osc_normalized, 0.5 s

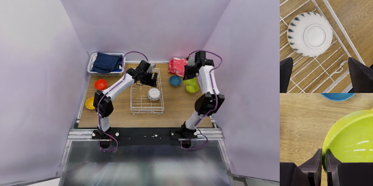R 386 -316 219, 43 18 -89, 12 -98 -13, 5. L 333 -53 214, 33 -61 -72, -53 -75 39, 75. Camera -165 49 952, 49 -1 -87, -1 -100 1

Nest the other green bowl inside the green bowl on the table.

[0.036, -0.310, -0.133, -0.301, 0.124, 0.138, 1.00, 0.014, -0.123, -0.050, 0.253, -0.058, -0.186, -0.74]
